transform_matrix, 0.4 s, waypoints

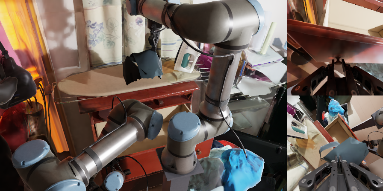R 514 -303 282, -1 0 -100, -83 56 1, 9. L 181 -22 -283, 63 -13 -76, 7 -97 23, 29. Camera -558 28 817, 77 -20 -61, -25 -97 0
right matrix: -0.560 -0.828 -0.011 0.514 -0.828 0.560 0.000 -0.303 0.006 0.009 -1.000 0.282; gripper: 0.009
left matrix: 0.773 0.070 0.631 0.181 0.197 -0.971 -0.134 -0.022 0.603 0.228 -0.764 -0.283; gripper: 0.029

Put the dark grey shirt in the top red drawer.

right matrix: -0.559 -0.829 -0.006 0.391 -0.829 0.559 0.002 -0.380 0.002 0.006 -1.000 0.281; gripper: 0.000
left matrix: 0.768 0.073 0.636 0.182 0.198 -0.972 -0.127 -0.019 0.608 0.223 -0.761 -0.281; gripper: 0.000
